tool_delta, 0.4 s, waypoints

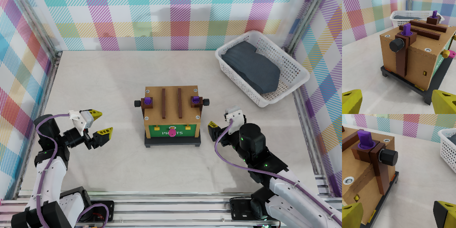R 167 786 428, -35 36 86, 92 -3 39, 69. L -237 775 417, 77 20 60, 61 0 -79, 69. Camera 967, -1 87 50, 100 1 0

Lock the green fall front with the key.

R498546470547508490501 L500500500500500500501
